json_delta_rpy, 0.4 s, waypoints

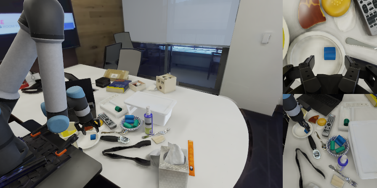R 366 -20 58, 13 3 -99, 67 -74 6, 64. Camera -47 -660 653, 74 49 -46, 53 -85 -4

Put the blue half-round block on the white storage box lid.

{"arm": {"position": {"x": 3.7, "y": 0.6, "z": -23.4}, "rotation": {"roll": 0.6, "pitch": 1.0, "yaw": 0.6}, "grip": 0.47}}
